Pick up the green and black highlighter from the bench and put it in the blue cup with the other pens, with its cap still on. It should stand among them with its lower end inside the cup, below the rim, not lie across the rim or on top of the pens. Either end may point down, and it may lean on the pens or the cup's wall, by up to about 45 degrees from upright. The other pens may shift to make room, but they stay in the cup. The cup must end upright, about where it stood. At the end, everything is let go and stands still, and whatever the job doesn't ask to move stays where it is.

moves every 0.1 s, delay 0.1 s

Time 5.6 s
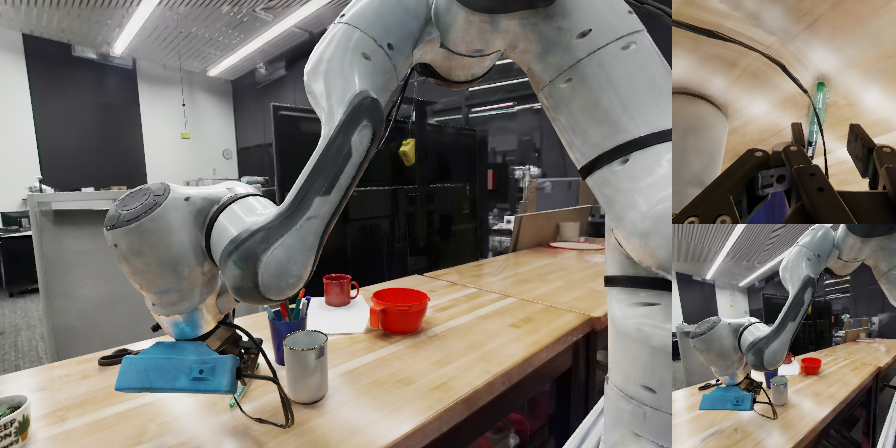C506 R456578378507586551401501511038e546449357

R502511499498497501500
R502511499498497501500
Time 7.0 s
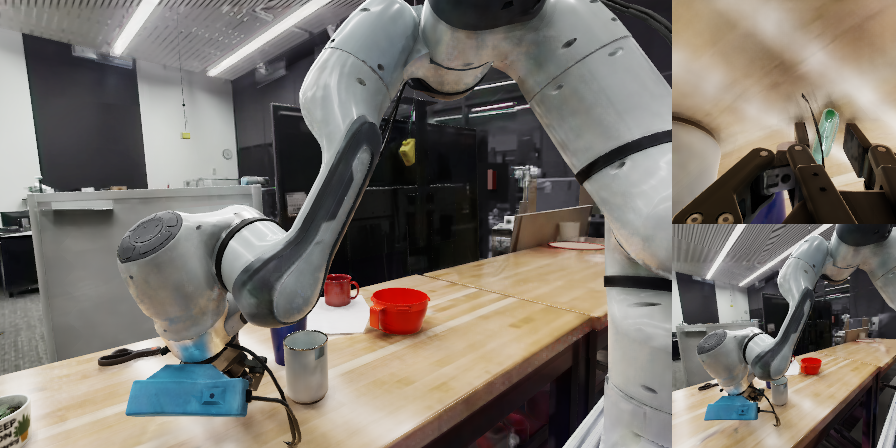C506 R457586379506586552400502509033e543452359

R499509496497499502500
R499511496497499501500
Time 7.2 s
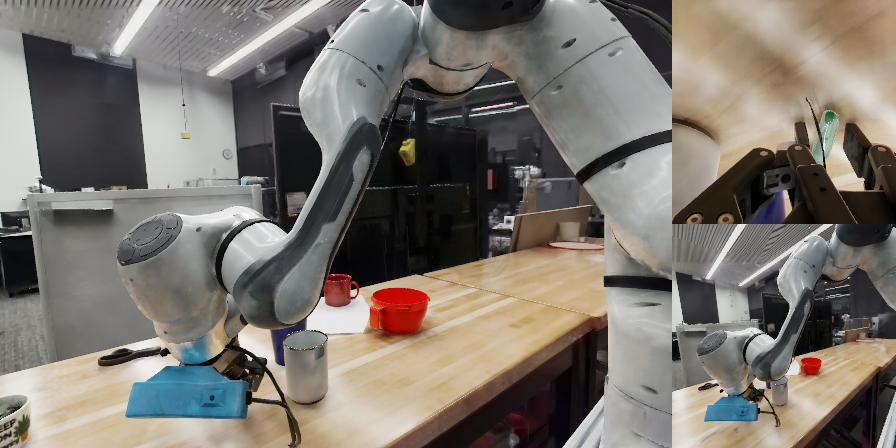C506 R457586379505585552400501508033e542452359

R500500500500500500500
hold
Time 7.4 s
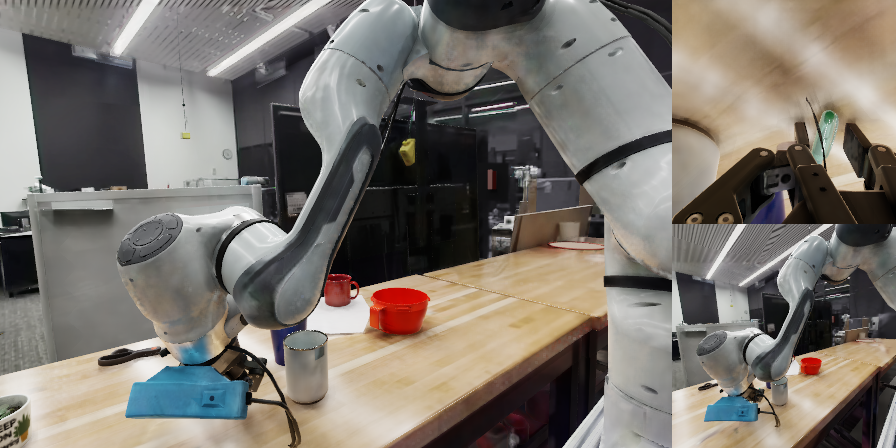C506 R457586379505585552400501508033e542452359

hold
hold
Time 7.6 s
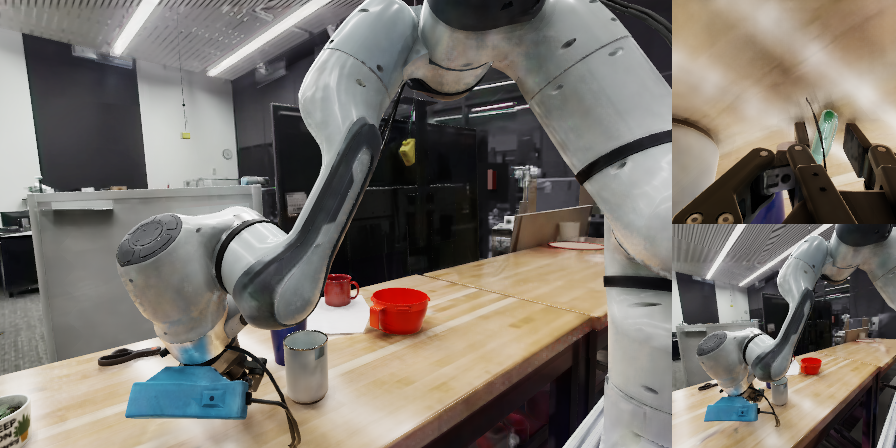C506 R457586379505585552400501508033e542452359

R500500499500500500467
R501499499500500500467
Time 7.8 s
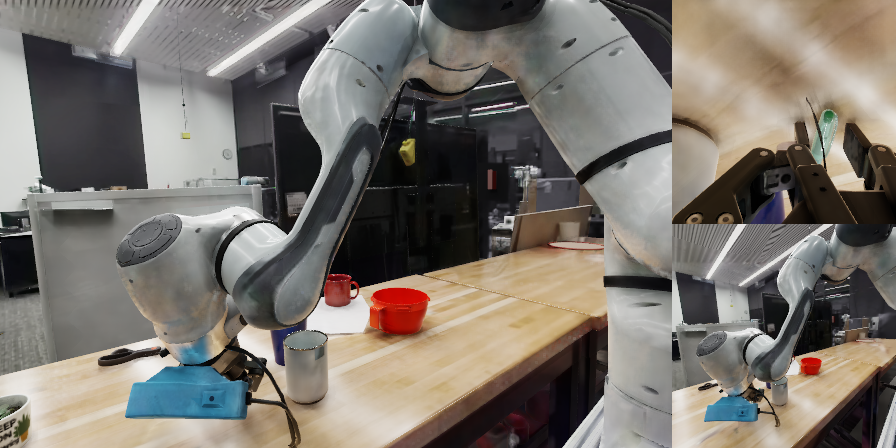C506 R457586379505585552400501508029e542452359

R501499499500500500471
R502500499499500500481
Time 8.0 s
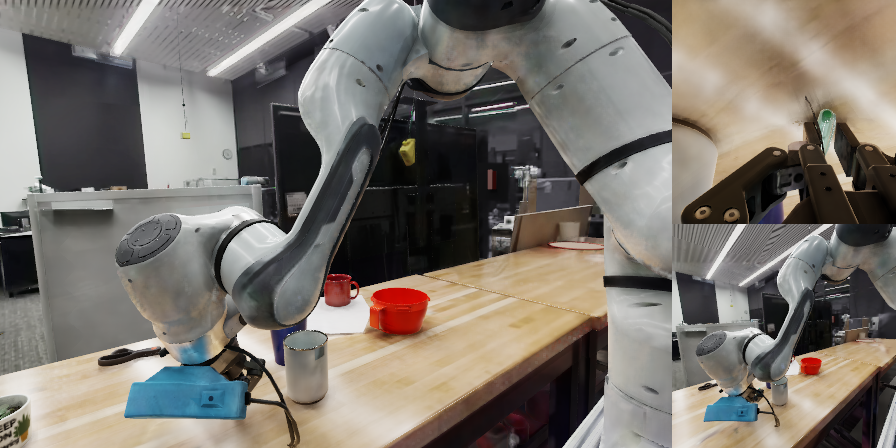C506 R456586379505585552400501508013e542452358

R502500500499500500487
R502500500499500500487
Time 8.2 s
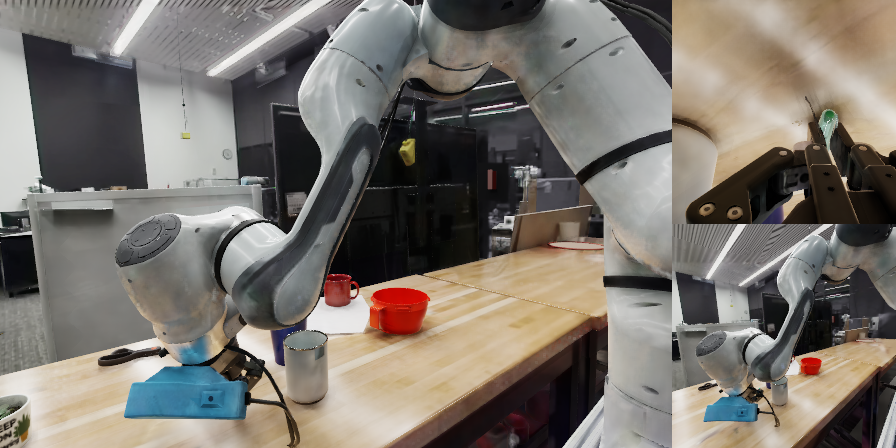C506 R456586379505585552400501508013e542452358

R502500499499500500487
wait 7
R502493500
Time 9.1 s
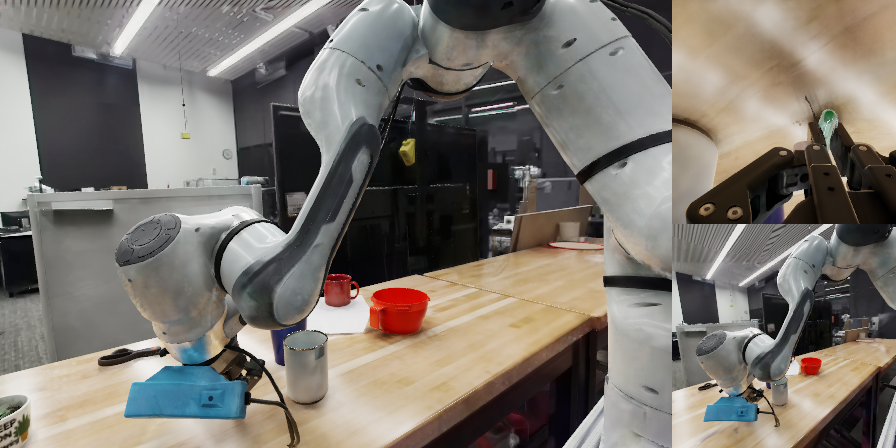C506 R457586379505585552400501509013e542452358

R501487500497500500490
R501477500492499500490
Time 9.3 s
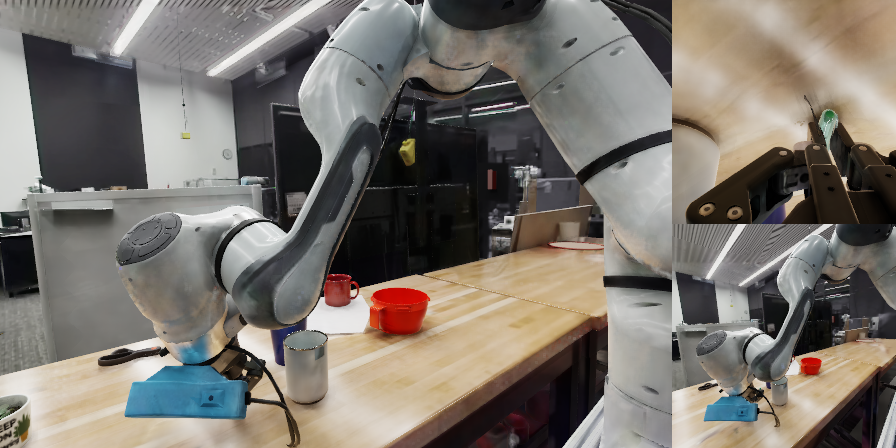C506 R457585379506586551400501510013e543451358

R500468501488499501490
R500456503483498502490
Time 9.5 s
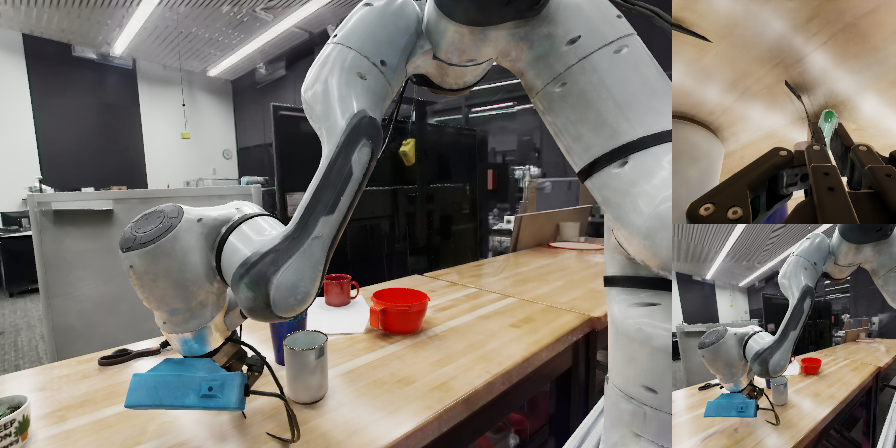C506 R457583378506589546401502510013e545449358

R502448503479498502490
R503443503477497503490
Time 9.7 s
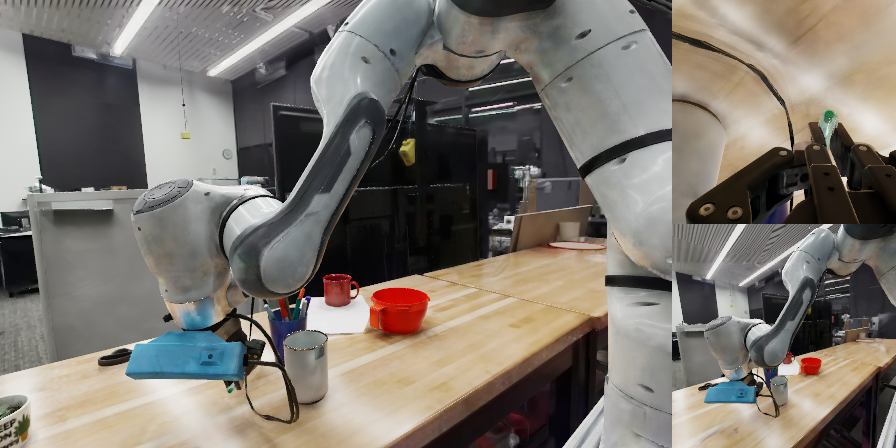C506 R457576379505593535401501511013e550446358

R504442503476497503490
R505443502476497503490
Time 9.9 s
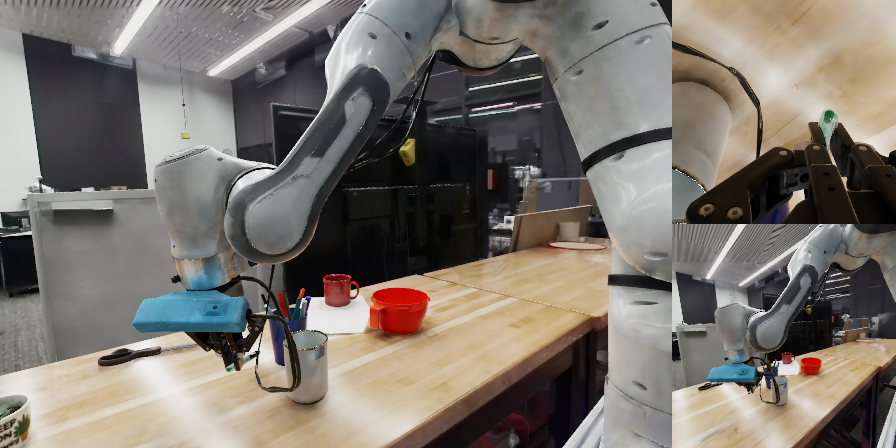C506 R457568379503598522401501511013e556442358

R506444501476497503490
R506445500476496502490
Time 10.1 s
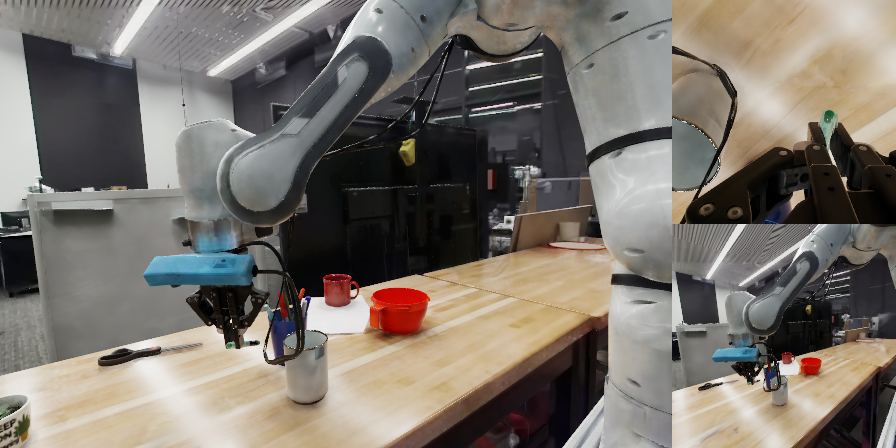C506 R457560380500600508401499511013e561439356

R508445500475496501490
R506444499474496500490
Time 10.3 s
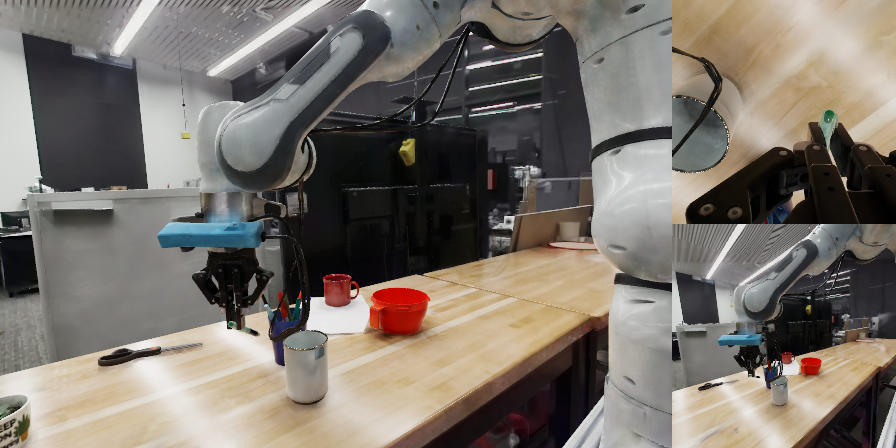C506 R458552381498600496401499511013e565437354

R505442500473496501490
R504442501473496501490
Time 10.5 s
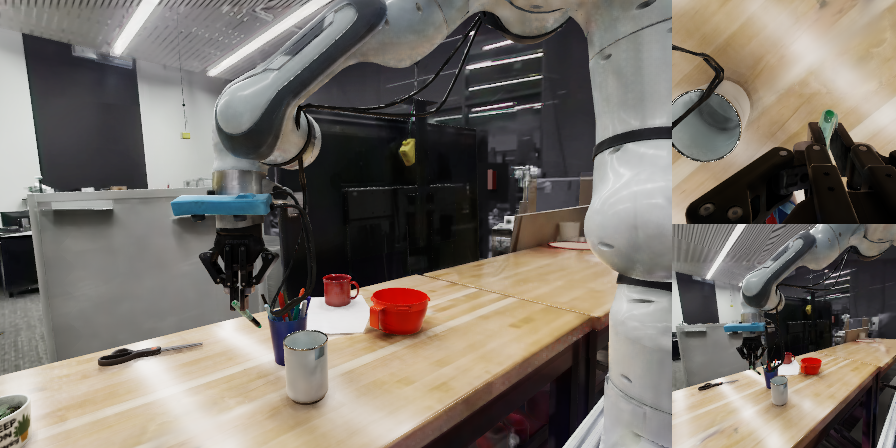C506 R460545381497598483401499512013e567436353

R505442502472496501490
R508445507472496501490
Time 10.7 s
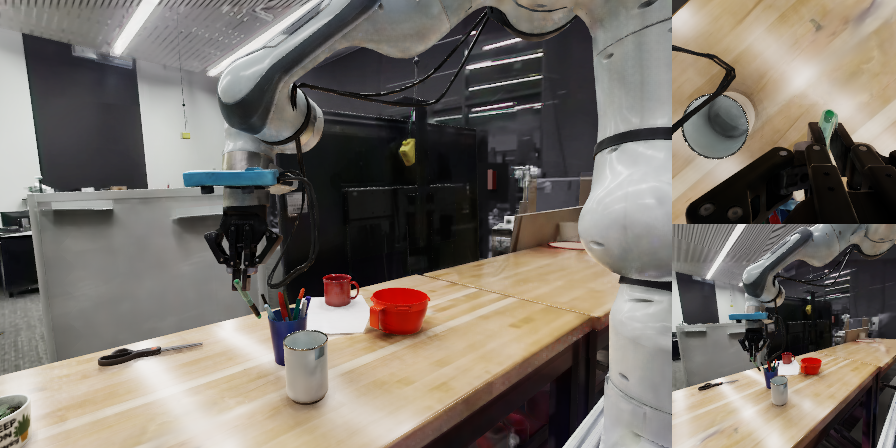C506 R461537381495595470401499511013e569436354

R511446512471496502490
R516458520472496502490
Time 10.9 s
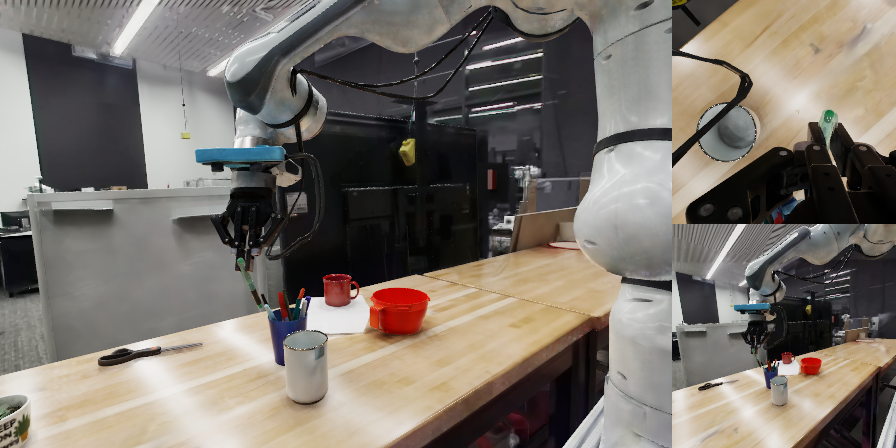C506 R463529383494590458401499511013e569436356

R517470524474497502490
R513483520479497501490
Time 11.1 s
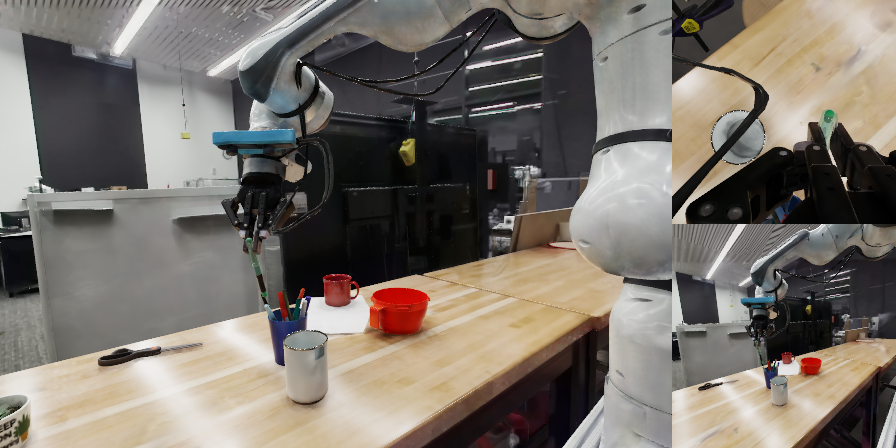C506 R466523386492585447401498512013e570437359

R511491518481496500490
R509495514483496500490
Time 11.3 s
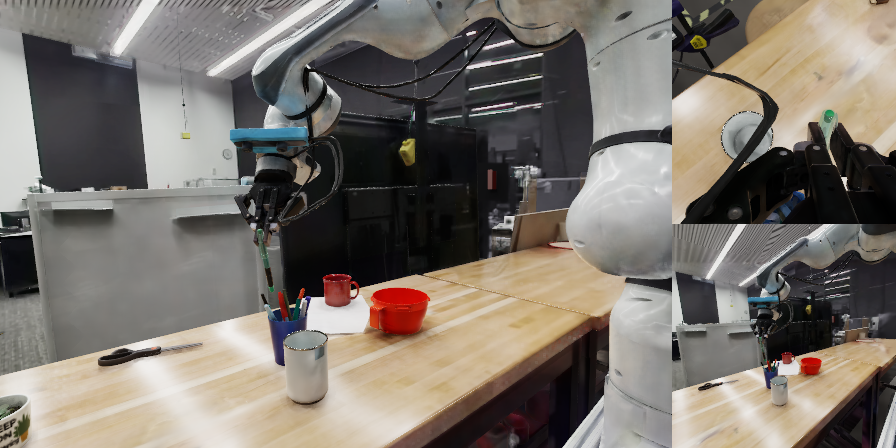C506 R469522390491580440401498512013e570438363

R508495513485496500490
R506495510489497500490
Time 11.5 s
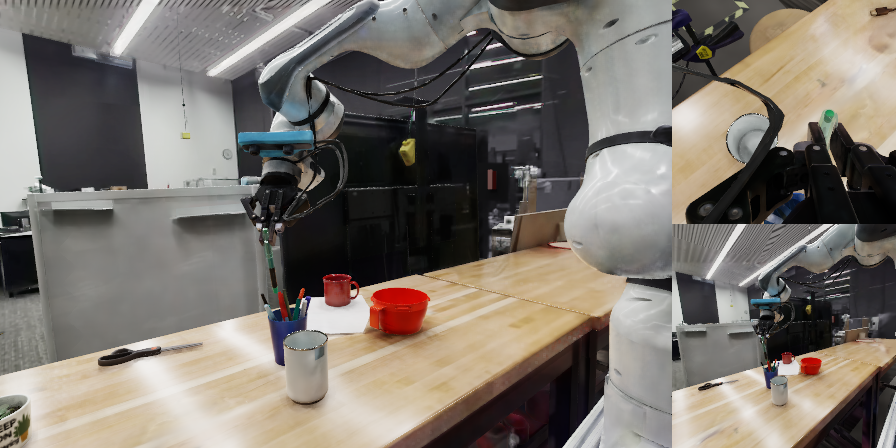C506 R470523392491575435401499511013e569439366

R505495509491497500490
R505495507492497500490
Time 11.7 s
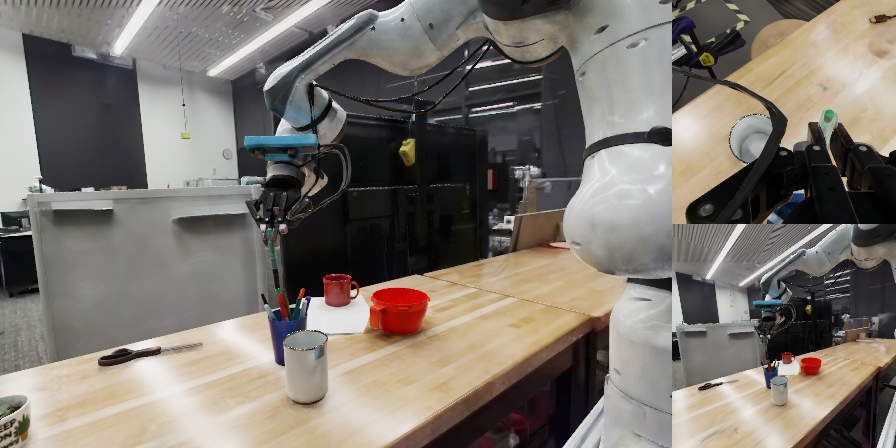C506 R471523393491573432401498512013e569440369

R506496506492497500490
R507496507492497500490
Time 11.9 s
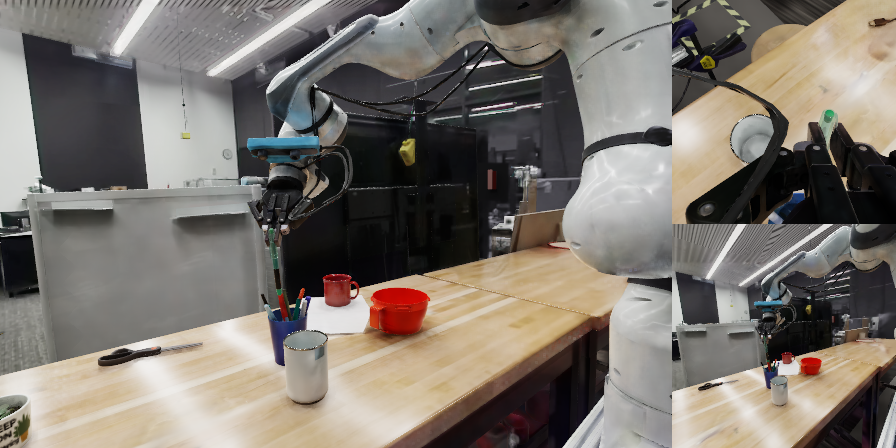C506 R472523394491571431401498511013e569441370

R505496506493497500490
R505497507494497499490
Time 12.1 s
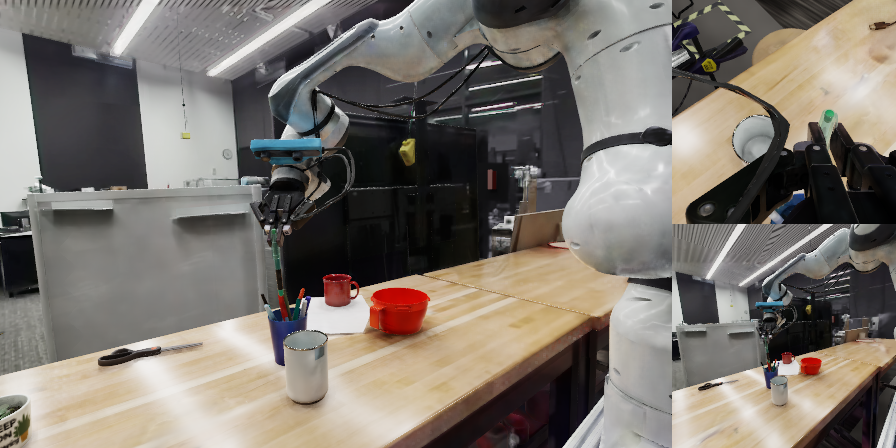C506 R473524395491570429401498511013e569441371

R505498507495497499490
R505497506495497499490
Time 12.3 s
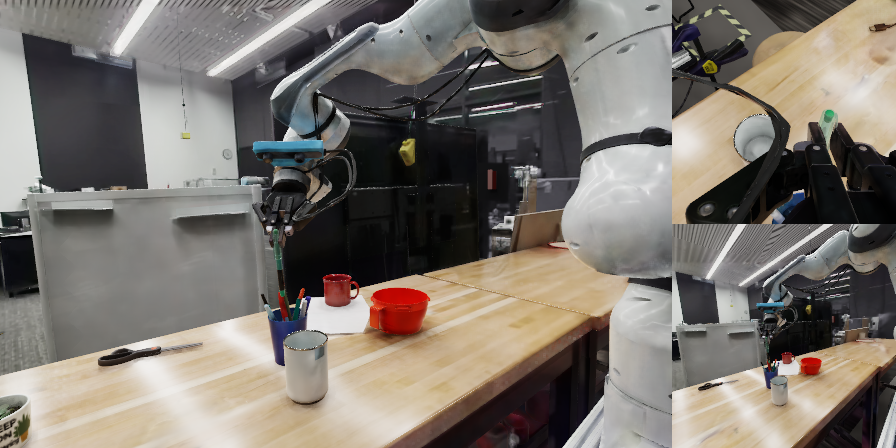C506 R473524395490569428401498511013e569442372

R504496505496497499490
R503496504496497499490
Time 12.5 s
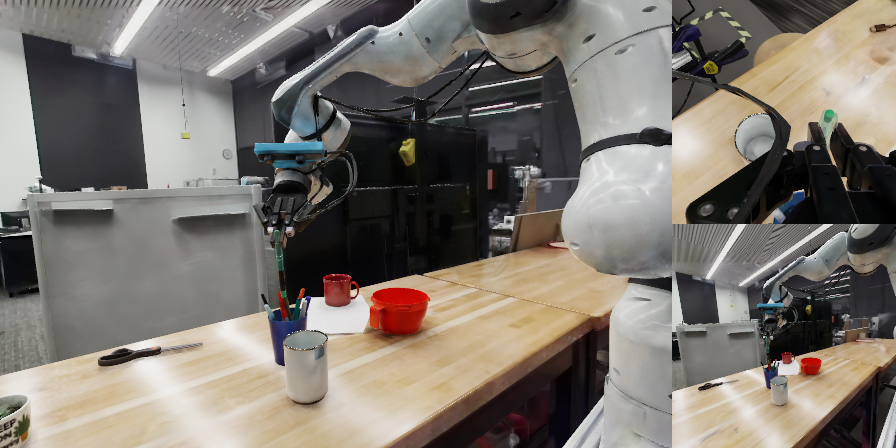C506 R473524396490568428401498511013e569442373

R503495503497497499490
R503495502497497499490
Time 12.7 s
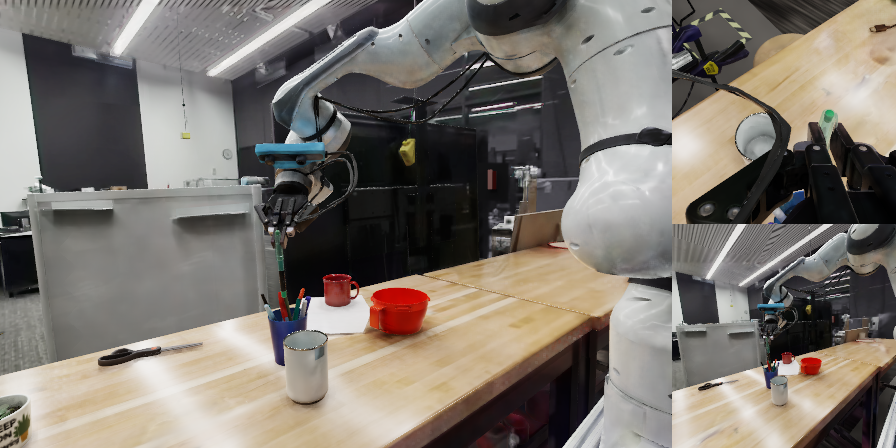C506 R473525396490568427401498511013e569442373

R503495502497497499490
R502496503498497499490
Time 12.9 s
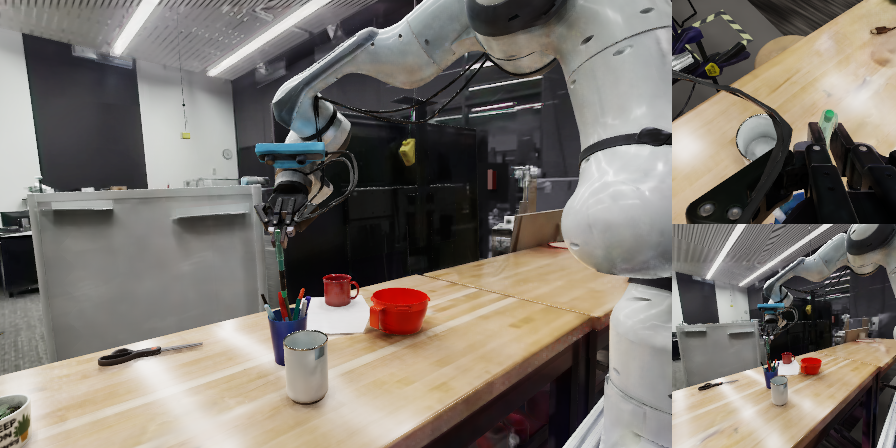C506 R474524396491567426401499510013e569443373

R501498503
R501500502
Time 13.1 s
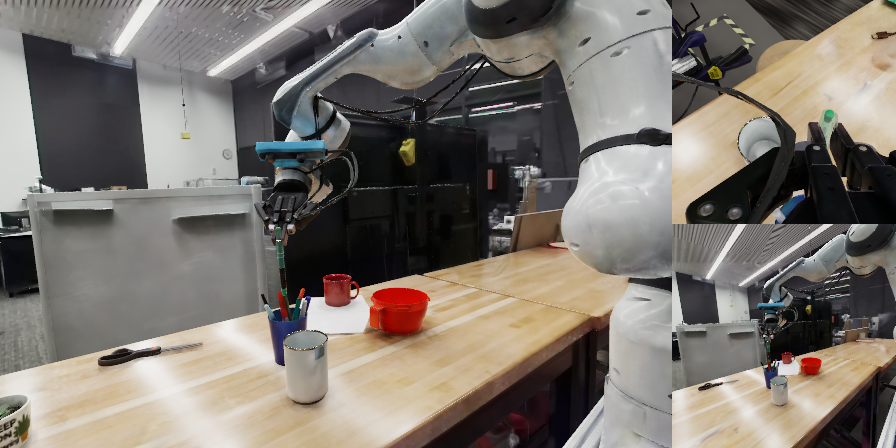C506 R474523396492566425400499510013e569443374

R501502501
R501502500
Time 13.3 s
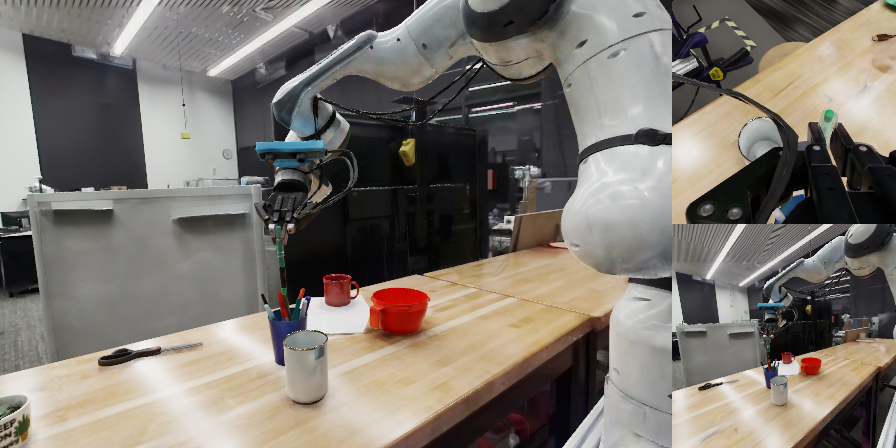C506 R474523397493566425400499509013e568444375

hold
hold
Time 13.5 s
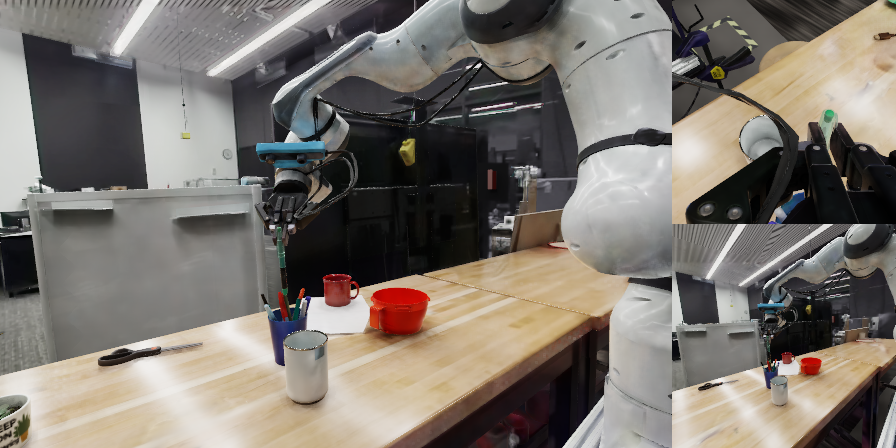C506 R474523397493566425400499509013e568444375

R500500498
hold
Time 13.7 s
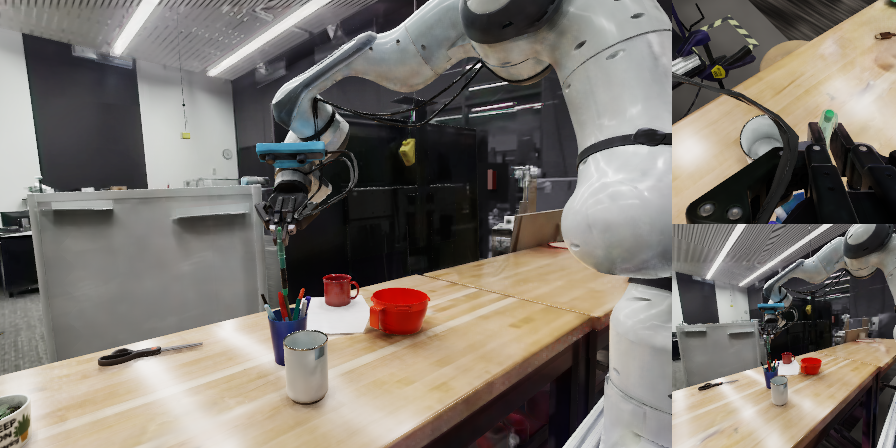C506 R474523397493566425400499508013e568444375

hold
hold
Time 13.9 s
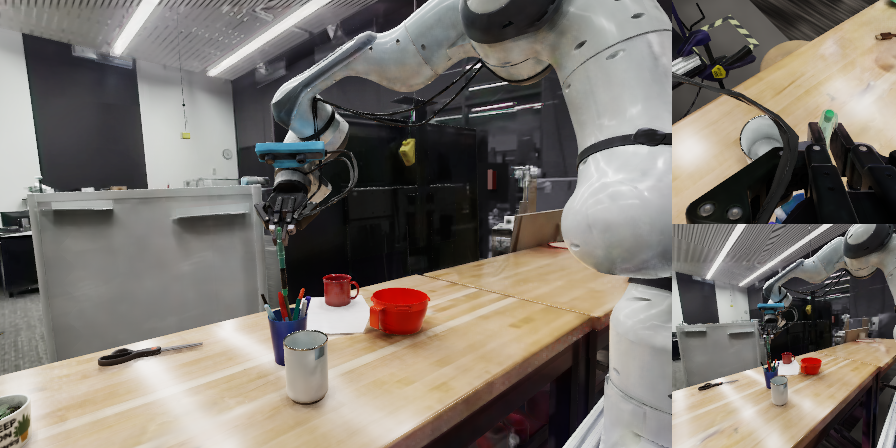C506 R474523397494566425400499508013e568444375

hold
R500505501
R500511502
R499523504502501500490
R498535507503501500490
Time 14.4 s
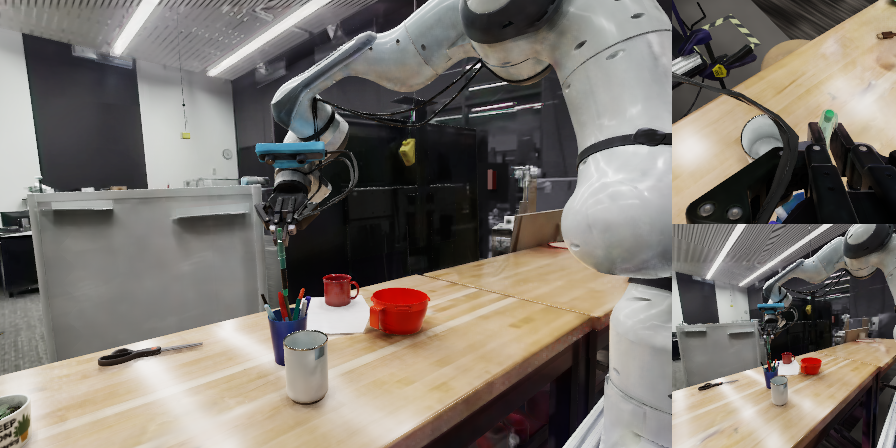C506 R475524397494567426400500508013e568444376

R497544508503501501490
R497548508
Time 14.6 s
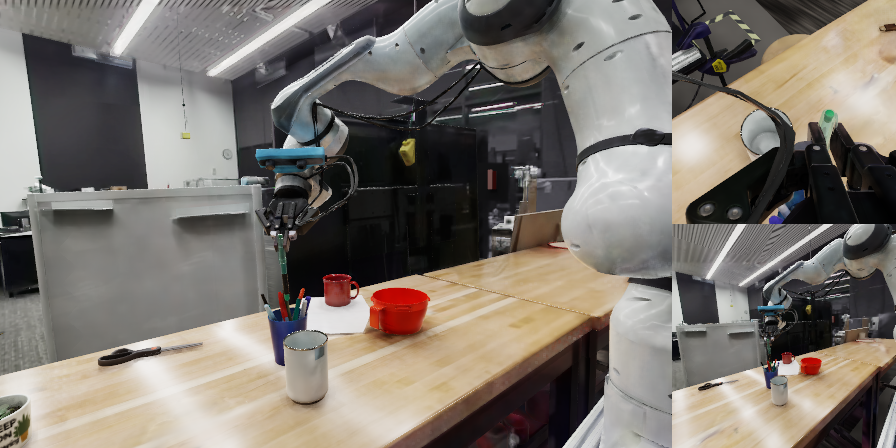C506 R474529398494568427400500508013e567445377

R498546508
R498543509
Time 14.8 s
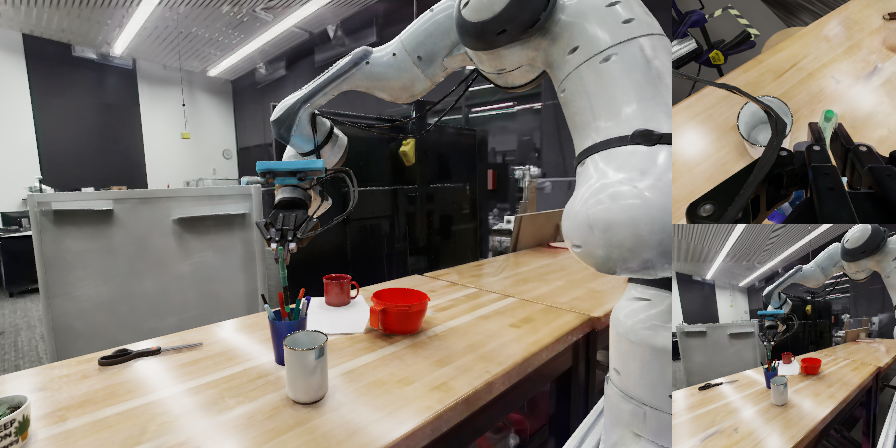C506 R474536399494568427400500508013e567447379

R498538508
R498534508
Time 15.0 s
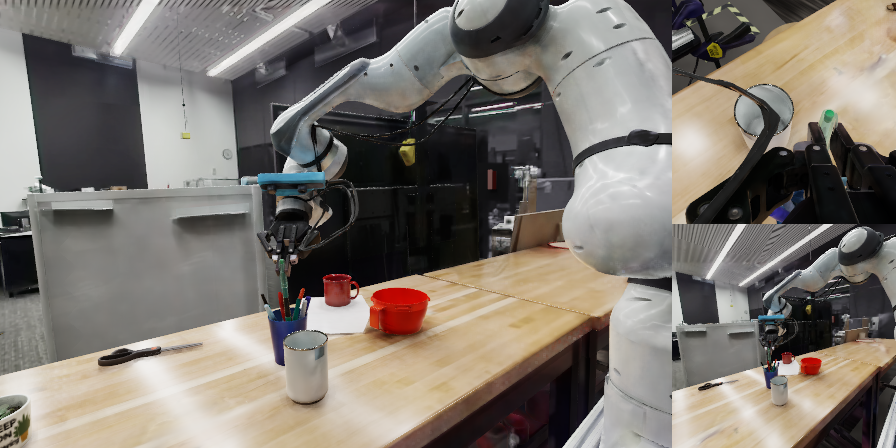C506 R474541400494568427400500508013e566448381

R498525505
R499522505
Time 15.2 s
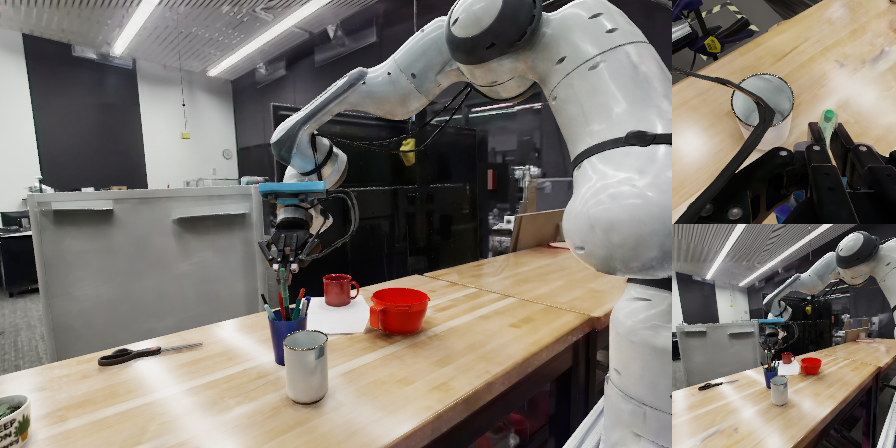C506 R474545401494568427400500508013e565450382

R499520504
R499518504
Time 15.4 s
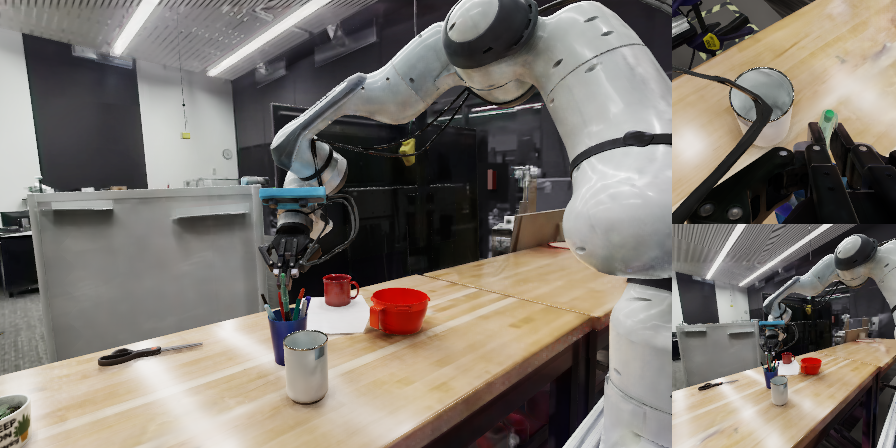C506 R474546401494568427400500508013e565451383

R499517504
R499517503
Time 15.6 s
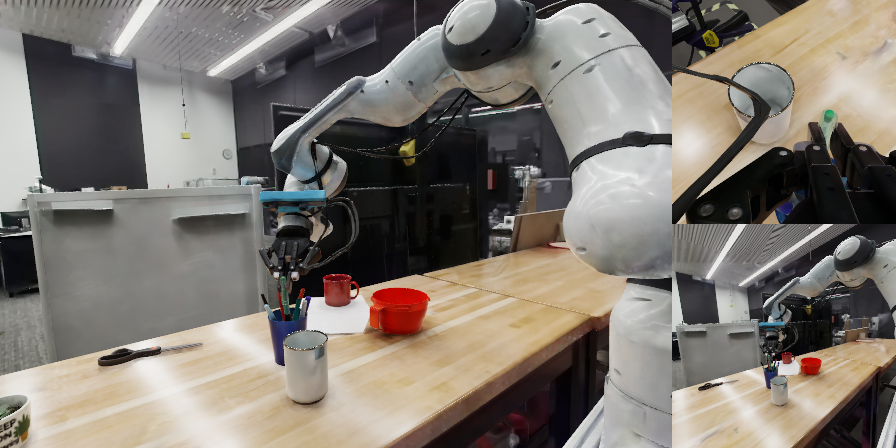C506 R474548402494568427400500508013e564451384

R499517504
R499515503
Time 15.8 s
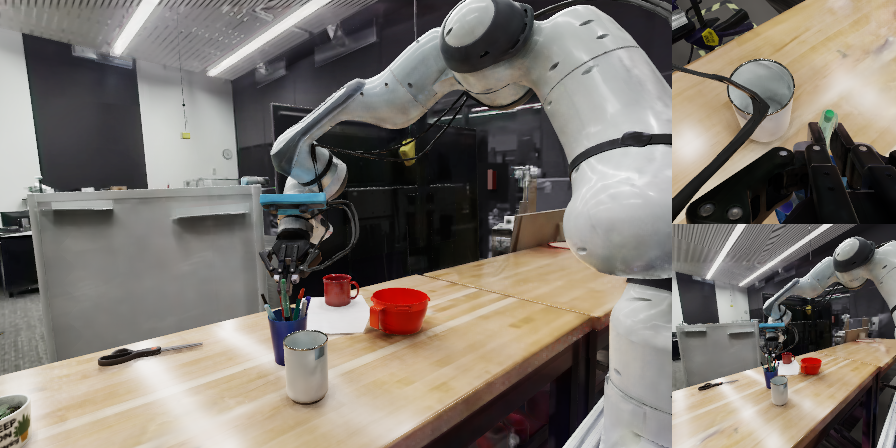C506 R474549402494568426400500508013e564452384

R499516504
R499516504
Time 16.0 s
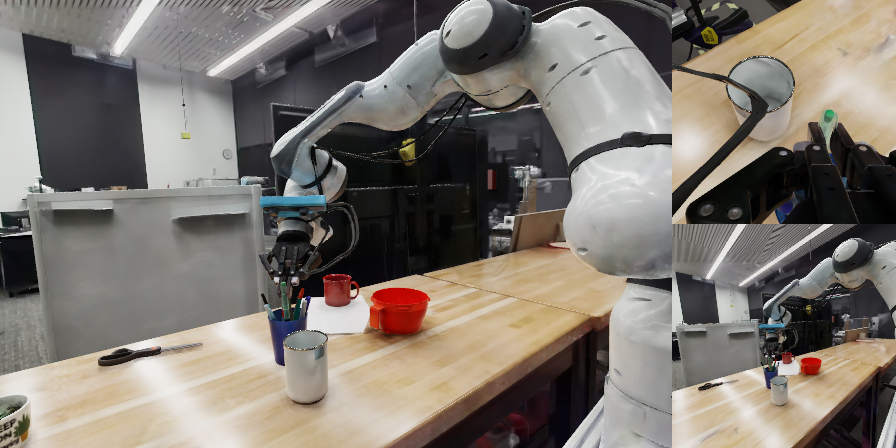C506 R474550402494567426400500508013e564452385

R500514504
R500511503
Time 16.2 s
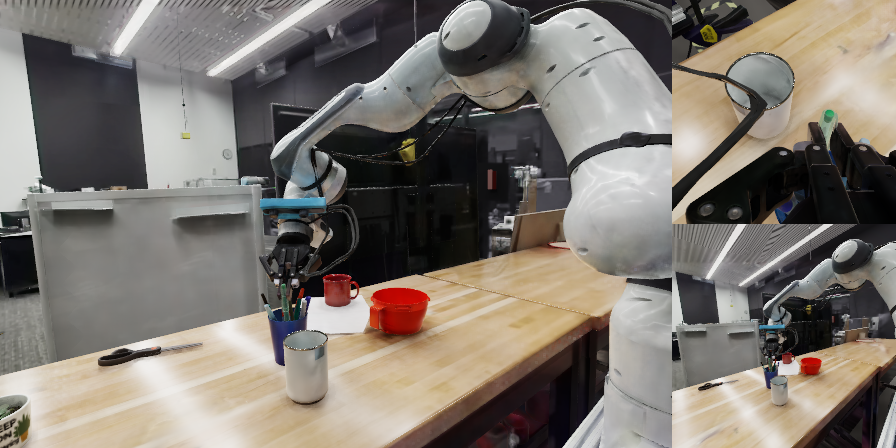C506 R474551402494568427400500508013e564452385

R500509503
R499508502
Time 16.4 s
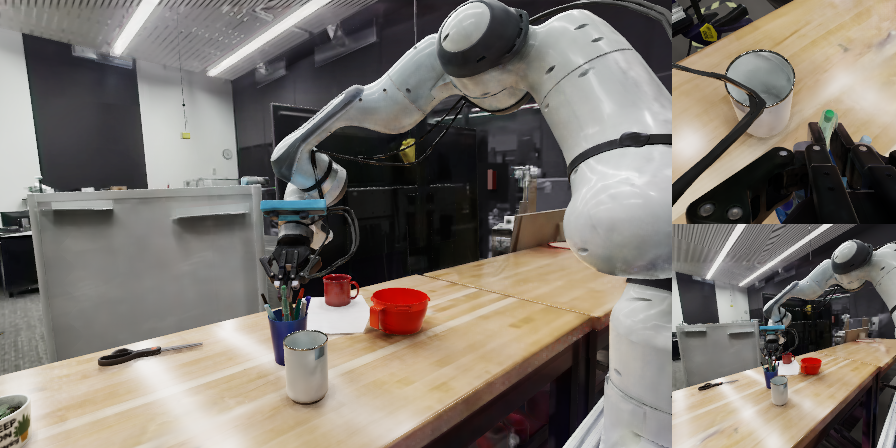C506 R474552402494567426400500508013e564453386

R499508502
R499508502
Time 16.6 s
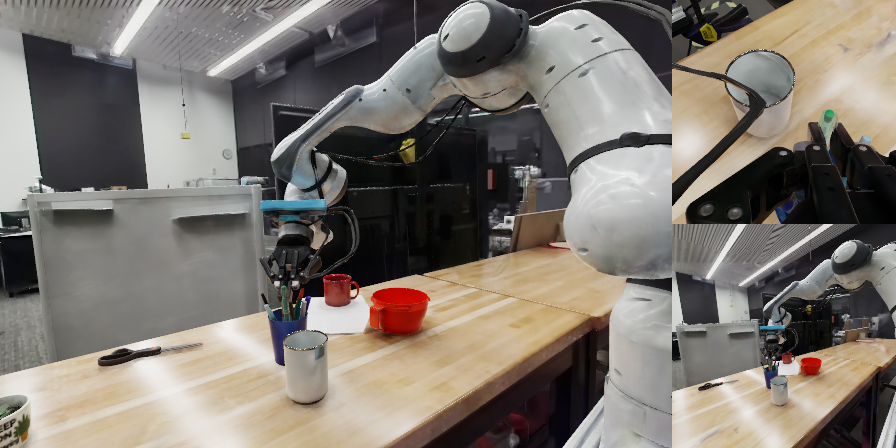C506 R474552403494568427400500508013e563453385

R500507501
R500505500
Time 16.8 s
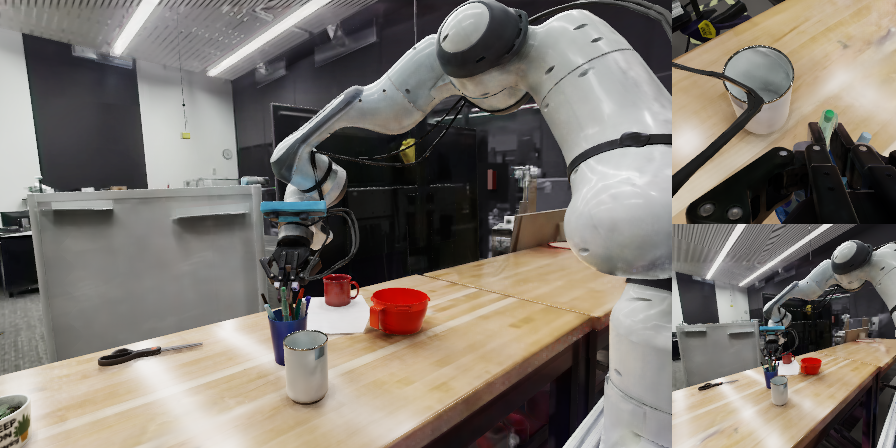C506 R474553403493568427400499508013e563453385

R500502500
hold
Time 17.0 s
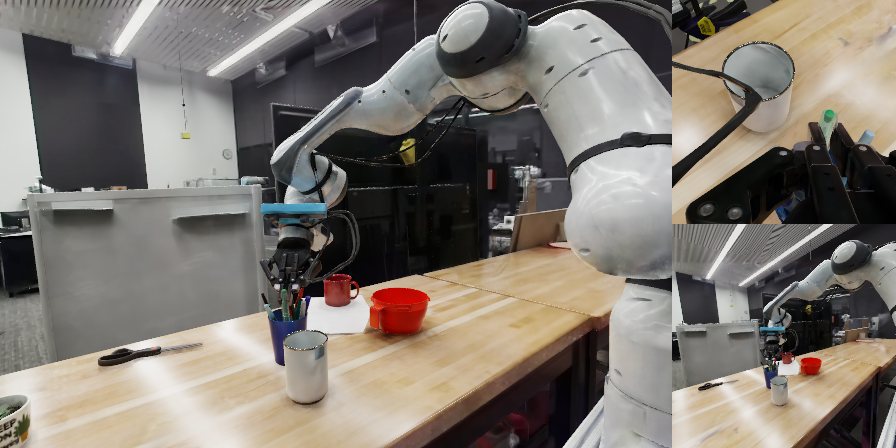C506 R474554403493569428400499508013e563453385

hold
hold
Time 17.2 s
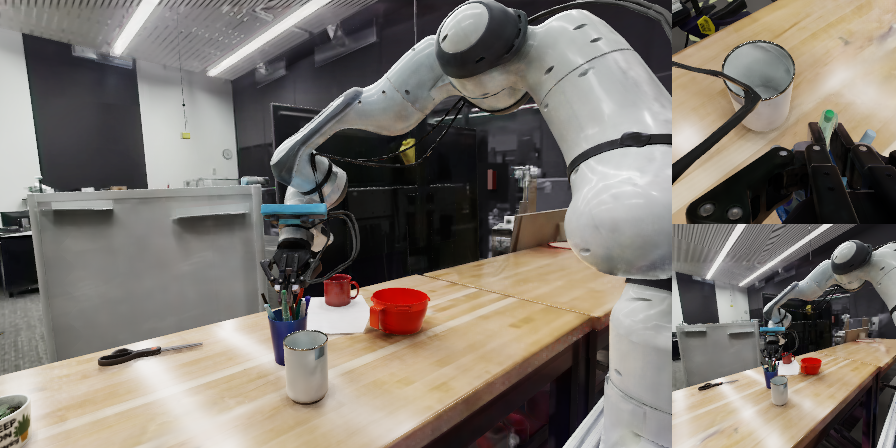C506 R474554403493569428400499508013e563453385

R500499500500501500514
R500499500500501500511
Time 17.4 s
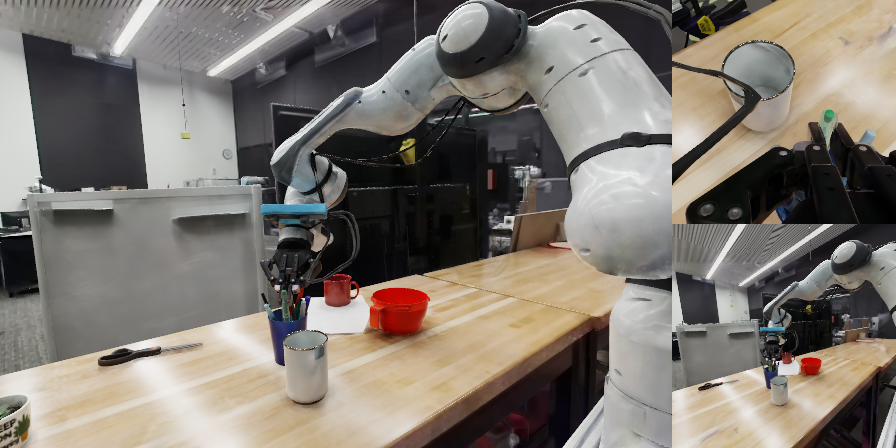C506 R474554403493569428400499508013e563453385

R500499500500501500512
R500498499500500500509
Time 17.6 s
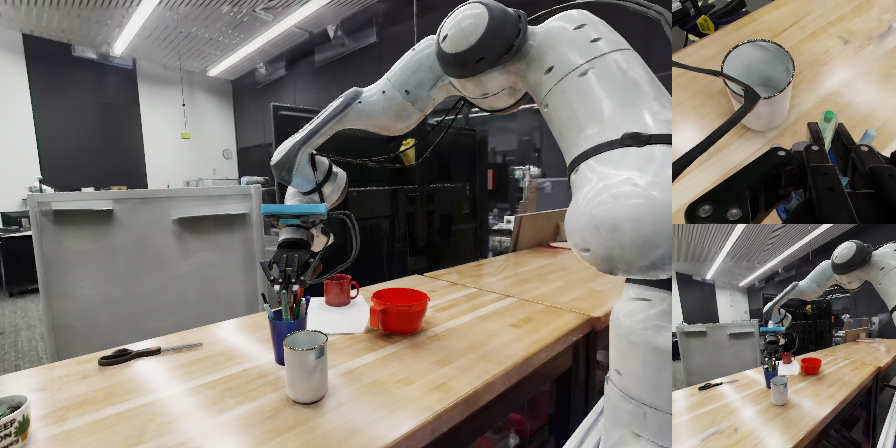C506 R474554403493569428400499509024e563453385

R500498499
R500498498
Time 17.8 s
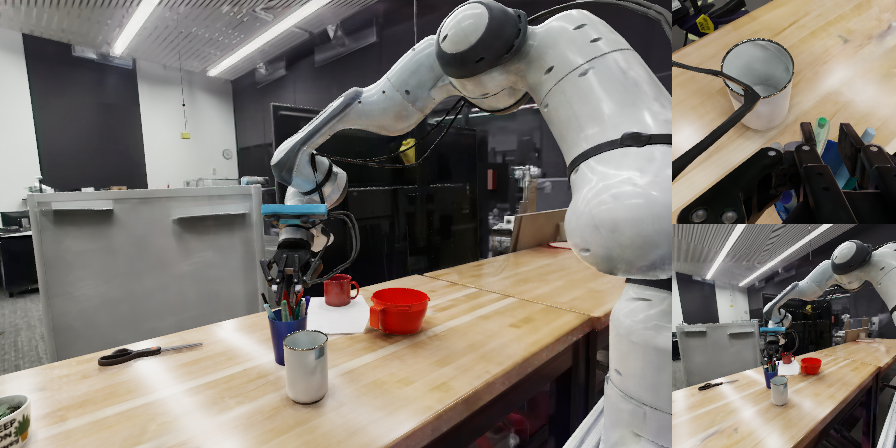C506 R474554403493569428400499509024e563453385

R500498498
R500498499
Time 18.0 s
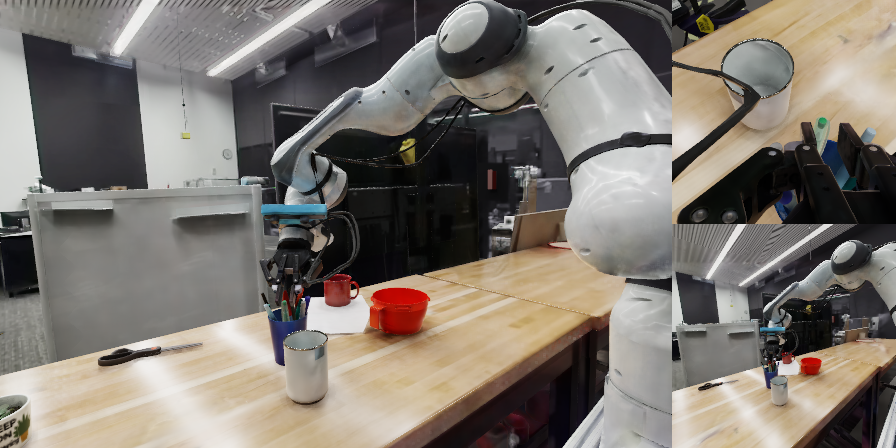C506 R474554403493569428400499509024e563453385

R500498499
R500498499
